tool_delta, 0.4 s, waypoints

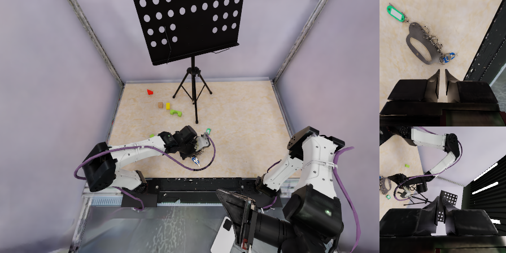R 66 449 36, -93 20 32, -26 -95 -17, 9. L -26 787 269, 47 87 12, 27 -1 -96, 12. Camera 860, -3 87 48, 100 4 0

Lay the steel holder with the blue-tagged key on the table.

R500500500500500500499 L499500498500500500499
